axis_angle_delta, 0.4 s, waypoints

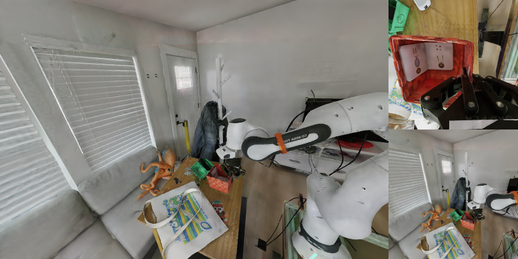R 387 33 130, 5 1 -100, -100 -2 -5, 5. Camera 236 571 654, 53 -77 -36, -84 -53 -9

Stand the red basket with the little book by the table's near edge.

position: -4.4 -2.7 -3.0; rotation: -0.07 -0.28 0.96 8.7; gripper: 0.0
